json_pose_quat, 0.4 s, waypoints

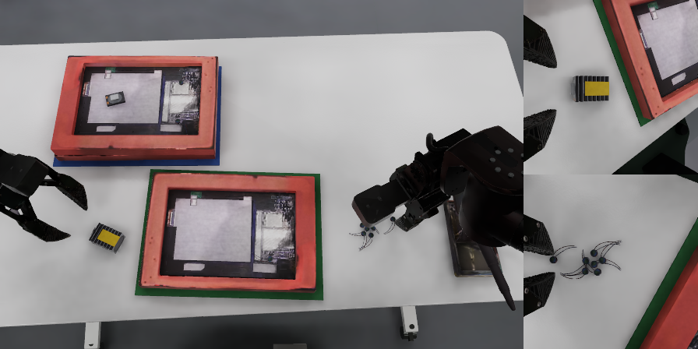R 437 -270 20, 2 1 -100, 89 46 2, 22. L 416 314 42, -20 -42 -89, -91 42 0, 51. Camera 161 -5 859, 39 -2 -92, -1 -100 2
{"right": {"position": [0.437, -0.270, 0.020], "rotation": [0.005, 0.519, 0.855, 0.008], "gripper": 0.022}, "left": {"position": [0.416, 0.314, 0.042], "rotation": [0.203, 0.522, -0.819, 0.128], "gripper": 0.051}}

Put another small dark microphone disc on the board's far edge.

{"right": {"position": [0.432, -0.270, 0.012], "rotation": [0.001, 0.513, 0.858, 0.001], "gripper": 0.000}, "left": {"position": [0.417, 0.314, 0.042], "rotation": [0.202, 0.521, -0.819, 0.128], "gripper": 0.052}}
